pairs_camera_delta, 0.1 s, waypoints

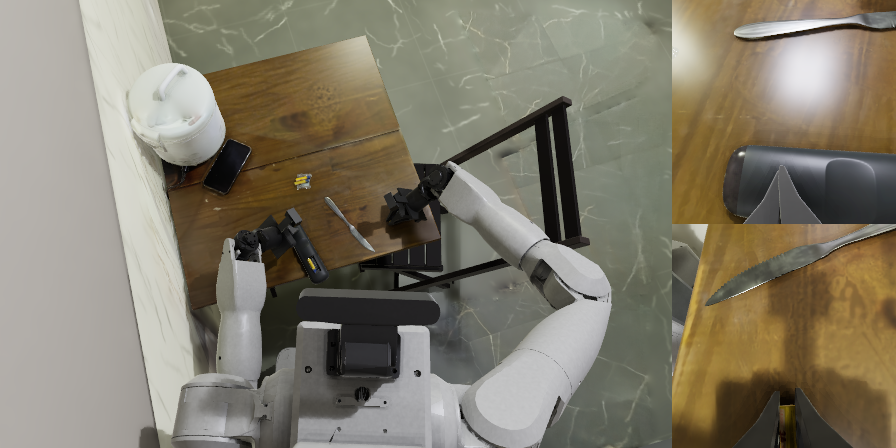R 160 -9 1453, -60 54 59, -34 -84 42, 9. L -117 21 1422, 55 -16 82, 56 80 -22, 0. Camera 1393, 0 -31 -95

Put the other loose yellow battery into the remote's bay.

R: position x=+1 y=+2 z=+4 rotation rx=-0.3 ry=+0.9 rz=+0.6 grip=-9 | L: position x=-9 y=+20 z=+21 rotation rx=-2.9 ry=-2.4 rz=-0.1
